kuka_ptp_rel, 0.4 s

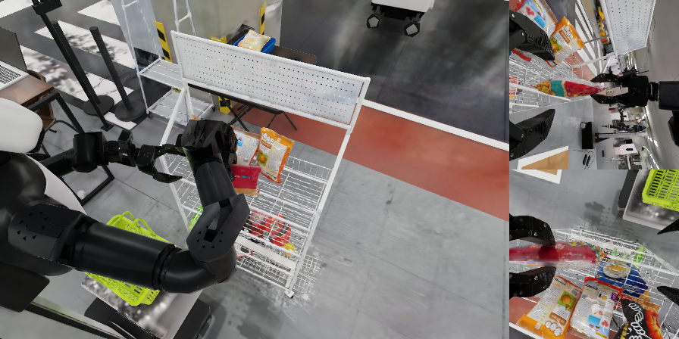R joints -105 -78 102 -126 6 32 76, 449 -325 283, 26 -3 -97, 91 33 23, 35. L joints -19 26 -44 -122 17 29 -21, 404 -158 268, 36 -91 -19, -93 -32 -20, 83. Camera -28 -662 1043, 54 29 -79, 47 -88 0

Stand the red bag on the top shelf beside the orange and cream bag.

R: PTP_REL {A1 0.73, A2 -3.28, A3 0.80, A4 4.09, A5 0.54, A6 -1.63, A7 -1.28}
R: GRIP(0.0)
L: PTP_REL {A1 3.32, A2 5.64, A3 4.80, A4 -8.93, A5 3.86, A6 3.21, A7 0.10}
L: GRIP(90.3)
